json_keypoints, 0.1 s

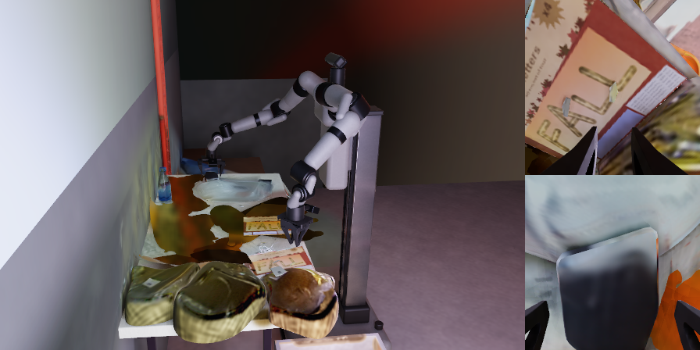R 520 -354 41, 5 0 -100, 100 8 5, 89. L 240 528 112, 0 0 -100, -68 74 0, 23. Camera 480 1865 840, -9 -93 -34, -100 10 0
{"right": {"points": [514.6, -353.8, 161.0, 466.1, -357.8, 38.6, 574.7, -349.2, 43.8]}, "left": {"points": [240.3, 527.9, 231.7, 225.7, 543.7, 111.7, 255.1, 511.7, 111.7]}}

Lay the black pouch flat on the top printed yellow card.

{"right": {"points": [515.5, -354.0, 155.4, 467.1, -358.1, 32.7, 576.6, -349.3, 38.5]}, "left": {"points": [240.4, 528.0, 231.8, 225.3, 544.3, 111.8, 255.6, 511.4, 111.9]}}
